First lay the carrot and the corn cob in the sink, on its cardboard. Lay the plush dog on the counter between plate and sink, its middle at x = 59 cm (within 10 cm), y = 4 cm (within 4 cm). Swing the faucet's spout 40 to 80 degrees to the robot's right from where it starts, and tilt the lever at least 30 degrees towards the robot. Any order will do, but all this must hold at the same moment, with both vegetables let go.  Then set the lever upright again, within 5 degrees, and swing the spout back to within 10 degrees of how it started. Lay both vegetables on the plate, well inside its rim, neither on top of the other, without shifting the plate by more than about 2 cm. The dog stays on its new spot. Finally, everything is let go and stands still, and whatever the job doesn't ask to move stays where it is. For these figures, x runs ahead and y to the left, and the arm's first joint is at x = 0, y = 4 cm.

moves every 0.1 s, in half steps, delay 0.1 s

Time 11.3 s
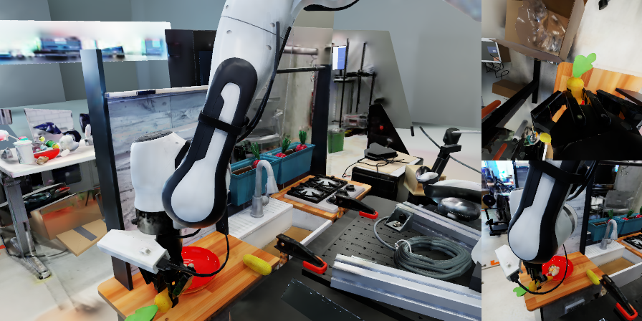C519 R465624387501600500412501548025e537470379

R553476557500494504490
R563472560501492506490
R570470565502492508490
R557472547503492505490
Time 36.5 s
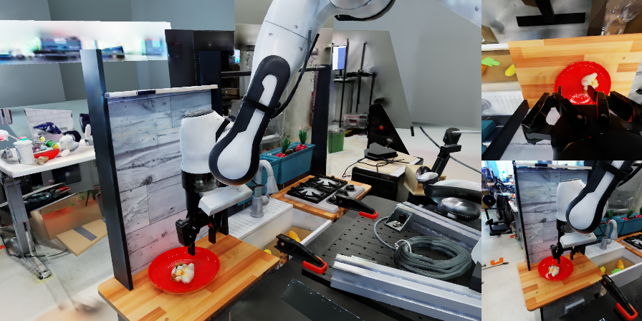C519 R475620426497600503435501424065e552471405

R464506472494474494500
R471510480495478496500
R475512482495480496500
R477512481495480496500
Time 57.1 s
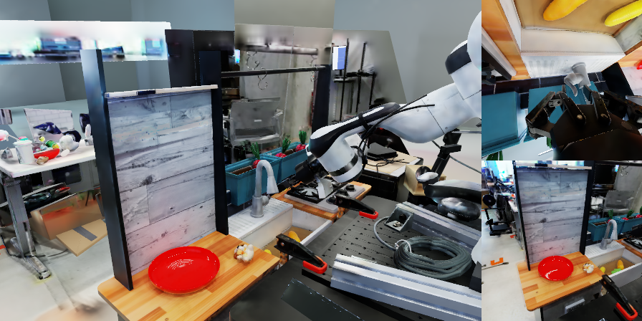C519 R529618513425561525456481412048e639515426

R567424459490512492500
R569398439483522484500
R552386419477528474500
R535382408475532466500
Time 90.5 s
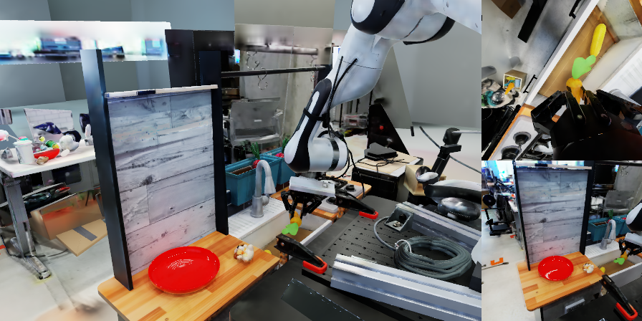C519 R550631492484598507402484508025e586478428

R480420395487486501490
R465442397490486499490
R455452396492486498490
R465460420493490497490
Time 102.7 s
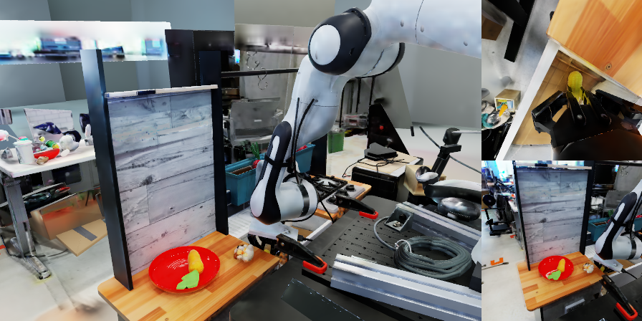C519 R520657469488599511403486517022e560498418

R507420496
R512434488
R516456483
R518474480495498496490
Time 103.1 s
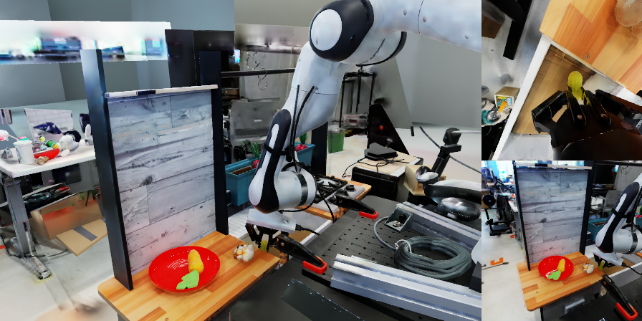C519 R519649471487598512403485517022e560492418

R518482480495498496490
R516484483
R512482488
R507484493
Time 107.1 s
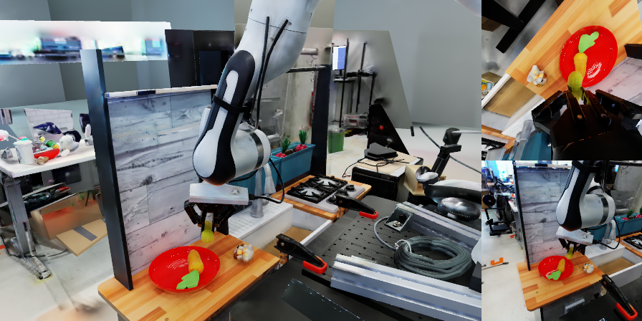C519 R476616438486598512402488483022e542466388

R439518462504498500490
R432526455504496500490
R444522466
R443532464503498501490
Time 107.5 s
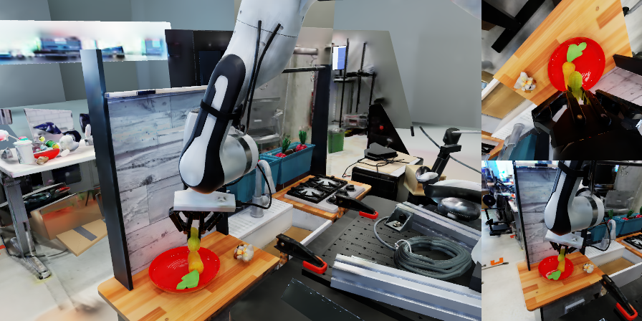C519 R468618431485598513403488479022e538470383

R448540468502498499490
R448544468503496498490
R455540476
R462540483
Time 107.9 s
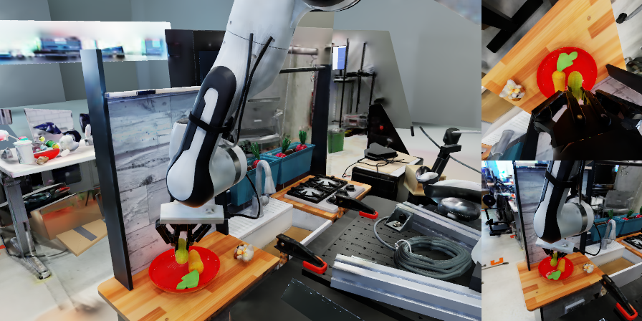C519 R462623425485598512404488476022e535475380

R469540491503502501490
R475538497
R478534499503502501490
R481528500
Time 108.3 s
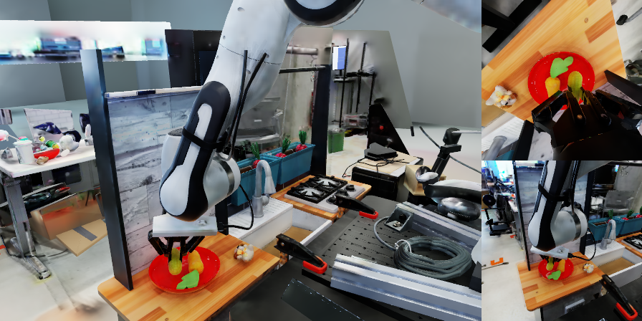C519 R459628423485598512404489474022e533480378

R483524499
R485522498
R487522498
R489522497
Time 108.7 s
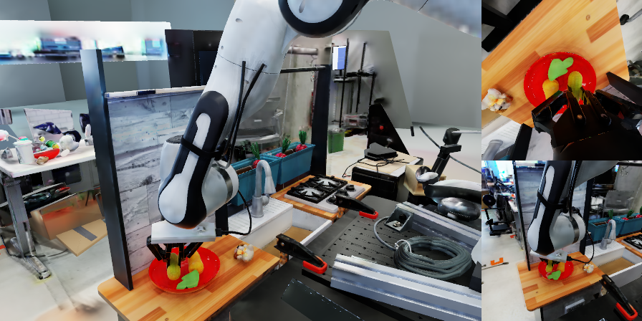C519 R458631423485598512404489474022e533483378

R490518499
R490512499503504501527
R490508499503504501527
R490504499503504501527
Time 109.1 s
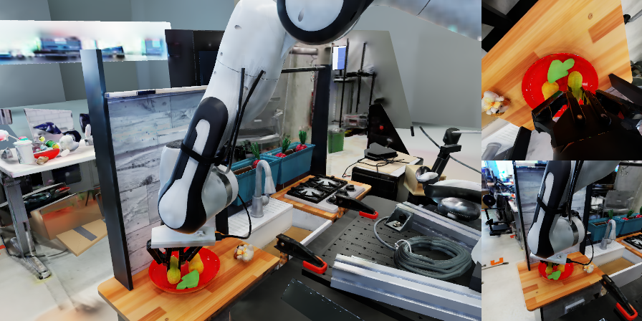C519 R458633423485598512404489473030e532485378

R491502501503504501518
R491502501503504501508
R494502501
R497504502
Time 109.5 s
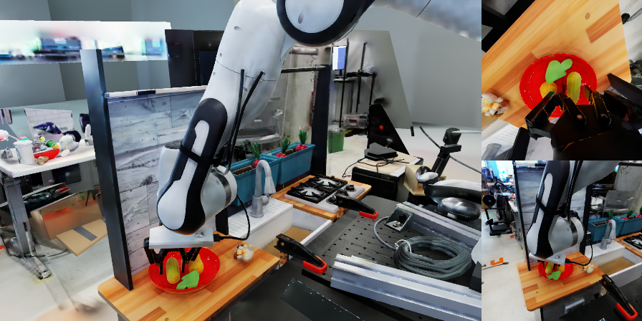C519 R457633423485598513404488475048e532486378

R499502503
hold
hold
hold
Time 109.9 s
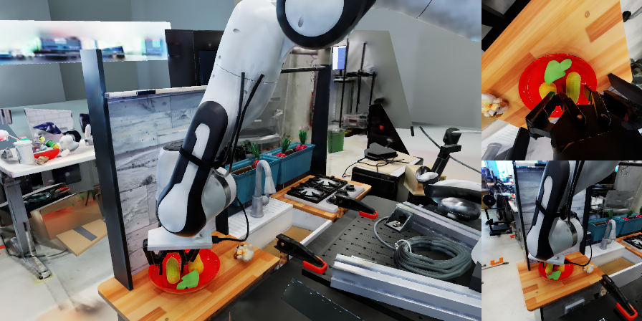C519 R457634423485598514404489475048e532486377

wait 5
R502474499
R503448498
R515414491
R532384483
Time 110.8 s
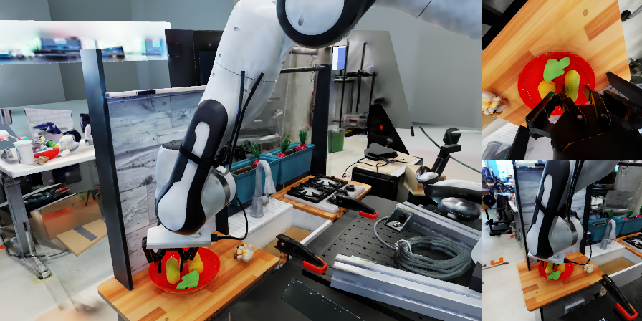C519 R456630424484598514404488475048e532483377

R544366473499500498539
R551358464498500497539
R552370462498498497537
R550384460498498497527
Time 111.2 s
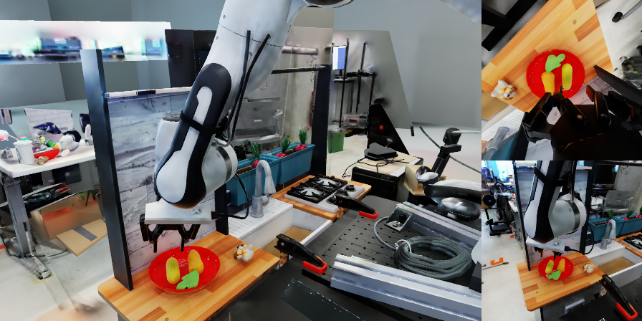C519 R457613422483597515404487475069e535470375

R546420467497500495518
R542452477497500495509
R535476484
R529488490
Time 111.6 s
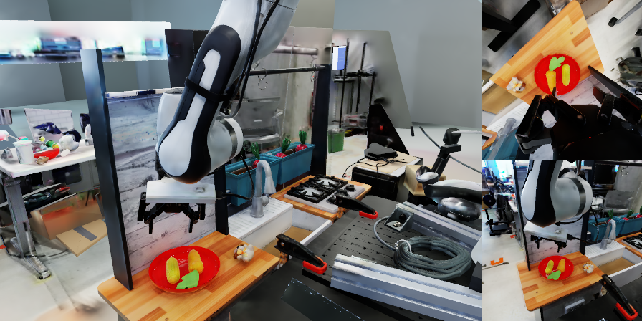C519 R460605419483598514404487475087e538460372

R523492491
R516490492
R512488493
R509488495
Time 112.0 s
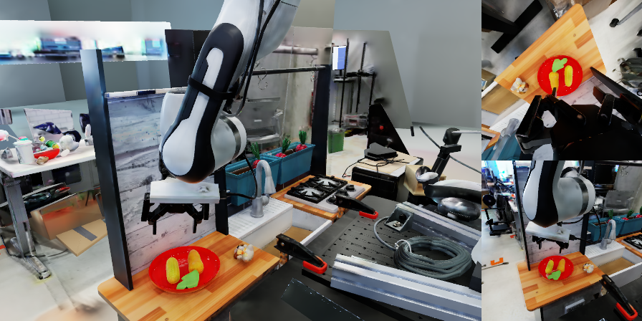C519 R462605419484598514404488475087e539459372

R505490497
R502496499
hold
hold
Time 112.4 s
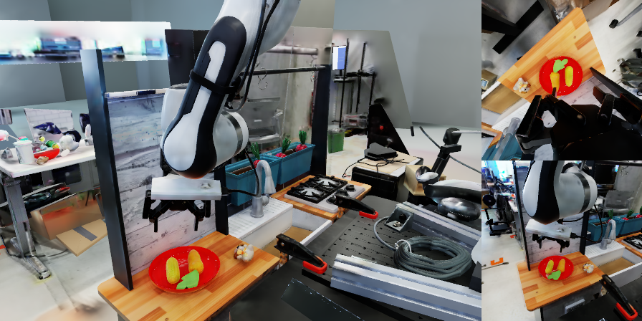C519 R463603418485598513404488476087e540457372

R498504501
R498504501
R498504501
R498504501
R498504501
R498504501
R498504501
R498504501
R498504501
R497504502
R497502502
R497502502
R497500502
R495500503
R495500503
R495500503
R497500502
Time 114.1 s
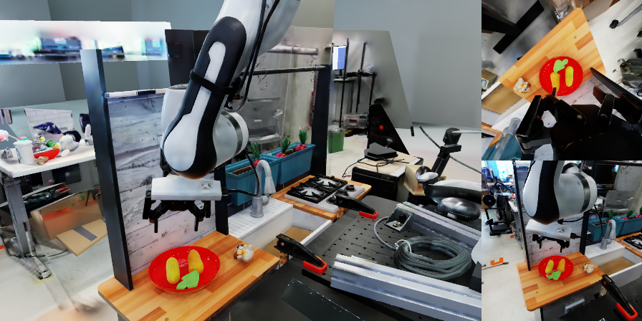C519 R463603418485598513404489475087e540458372

done
